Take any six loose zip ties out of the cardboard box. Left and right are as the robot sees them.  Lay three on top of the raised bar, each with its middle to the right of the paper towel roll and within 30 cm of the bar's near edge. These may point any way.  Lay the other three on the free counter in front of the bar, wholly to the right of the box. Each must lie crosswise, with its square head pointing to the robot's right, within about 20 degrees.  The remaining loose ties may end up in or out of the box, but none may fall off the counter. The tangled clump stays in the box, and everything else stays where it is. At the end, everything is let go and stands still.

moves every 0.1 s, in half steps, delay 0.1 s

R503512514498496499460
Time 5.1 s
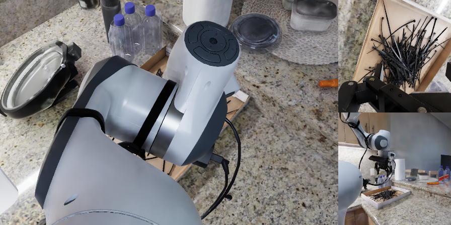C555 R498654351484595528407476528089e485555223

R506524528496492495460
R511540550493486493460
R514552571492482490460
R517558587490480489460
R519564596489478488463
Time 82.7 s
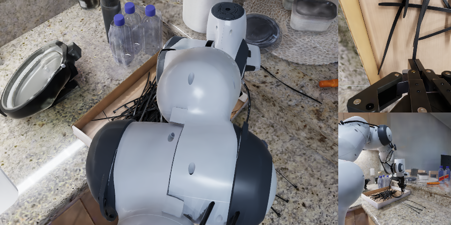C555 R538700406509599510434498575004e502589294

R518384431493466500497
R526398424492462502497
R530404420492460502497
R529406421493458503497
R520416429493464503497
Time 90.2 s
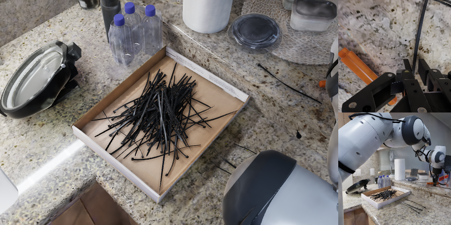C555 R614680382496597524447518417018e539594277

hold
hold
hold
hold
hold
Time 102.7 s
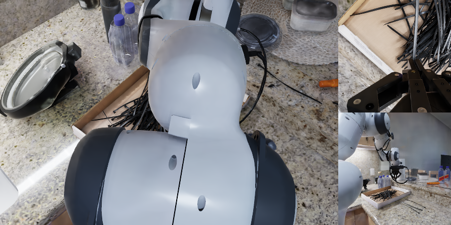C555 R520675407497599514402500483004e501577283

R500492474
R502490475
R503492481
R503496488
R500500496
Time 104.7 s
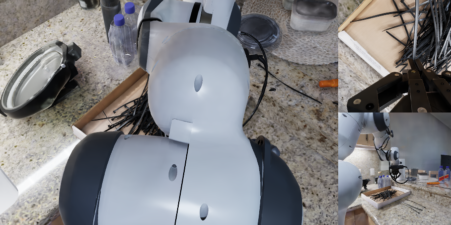C555 R519675403497599514402500482004e501575281

R501498503
hold
hold
hold
hold
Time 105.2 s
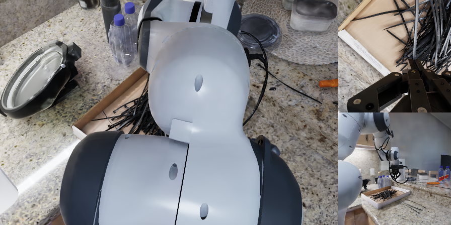C555 R520674404498599514402500482004e502575281

hold
R518498495498498499497
R536498488498494499497
R562498481497488498497
R581498474497482498497
R591498470497480498497
R590496468494478498497
R586496467493478500497
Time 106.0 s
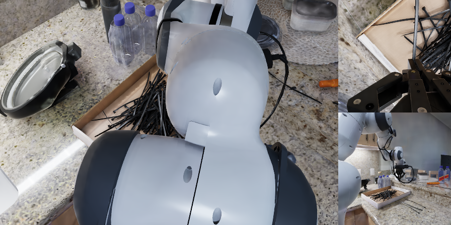C555 R533674401499599514403503477004e505575280

R583496468493476500497
R582498469494476501497
R582498469494476501497
R582500469494476501497
R582498472494478501497
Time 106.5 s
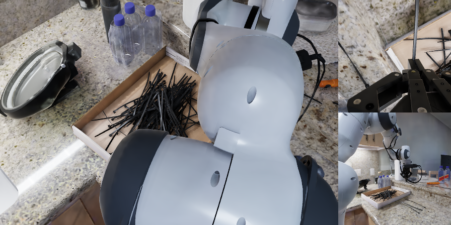C555 R550674395500599511406504466004e510576279

R581498474494478501497
R581498474494478501497
R581498474494476501497
R581500474494476501497
R584498473494476501497
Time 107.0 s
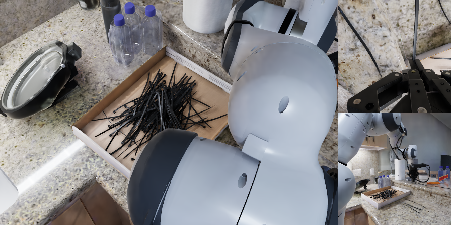C555 R568674390501600509411505455004e516578279

R584498473494478501497
R585498476494478501497
R585498476494478501497
R585500476494476501497
R586500477494476501497
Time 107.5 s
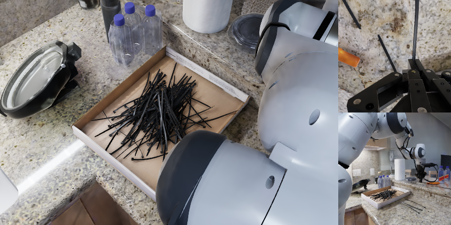C555 R585674385501600507416505446004e522582280

R559500486496482502497
R553502489496482502497
R547504490496480502497
R544506490494480501497
R532504492496484502497
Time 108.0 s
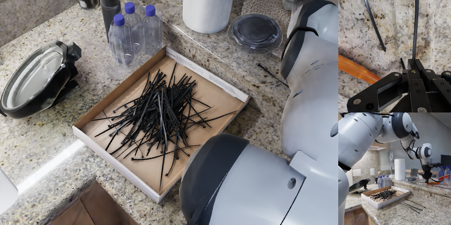C555 R598675382502600505422505438004e528587281

R523512494496488502497
R515516495498490503497
R511518498498490503497
R509518497498490503497
R508514495499492502497
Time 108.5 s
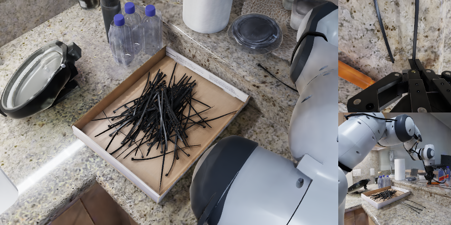C555 R602678381502600504424504435004e531591282

R505514496499492502497
R501514498499494502497
R500514500501494503497
R501510503
R501506503502494501516
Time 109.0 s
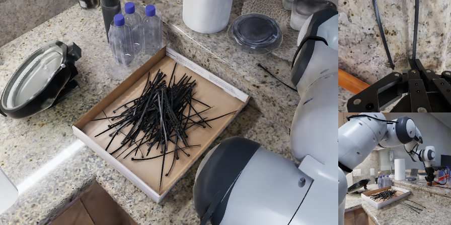C555 R603681380501600503425503434004e531592282

R502502504502494501516
R502498504503494499513
R501498506
R502498504
R501498503
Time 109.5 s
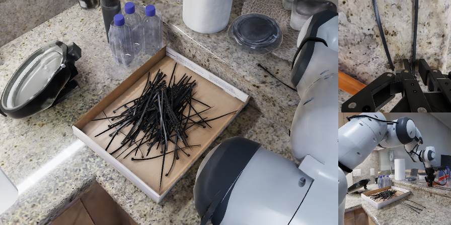C555 R603682380501600503426503433019e532593283

hold
hold
hold
hold
hold
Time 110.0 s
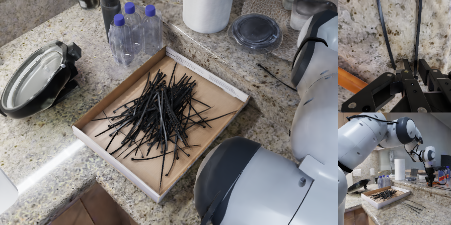C555 R604681380501600504427504432019e532593283

hold
R496500500
R496500500
R496500500
R496500500
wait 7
R498482499
R498468499
R494442494499500502540
R490420486499500502540
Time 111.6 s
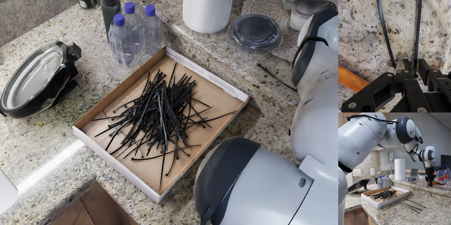C555 R604679381502600505427505432022e531591282

R477414473496500502540
R467416459496500502540
R455428447495500504540
R448438437495500504538
R444444433495500504529
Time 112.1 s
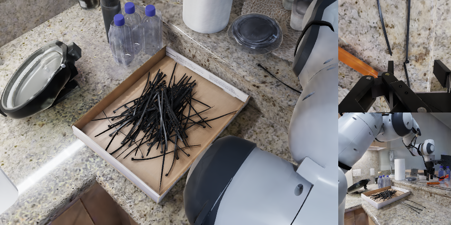C555 R601666378502600506427506432065e528584278

R443444430495500504520
R449452439495500504511
R455460447
R468476461
R478488471
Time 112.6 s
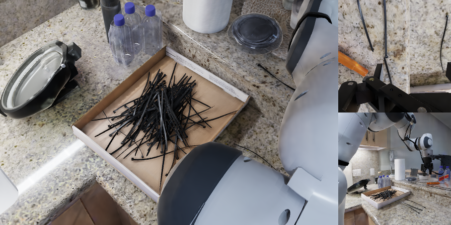C555 R594657370502600505427505432089e522574271

R486496481
R491498487
R494498491
R494496494
R495494497
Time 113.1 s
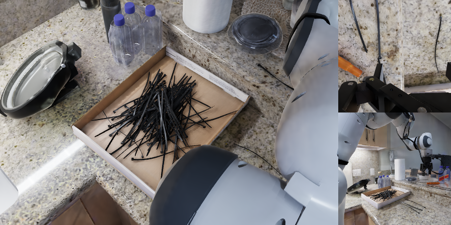C555 R592657367501600504427504432089e520572269

R497494498
R498496499
hold
hold
hold
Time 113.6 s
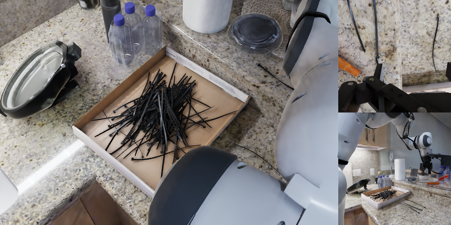C555 R591656367500600504427503432089e520572268

hold
hold
hold
hold
hold
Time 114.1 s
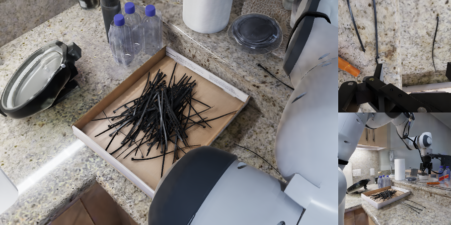C555 R591656367500600504427503432089e520572268

hold
hold
hold
hold
hold
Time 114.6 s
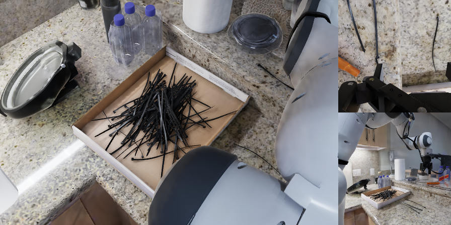C555 R591656367500600504427503432089e520572268

done
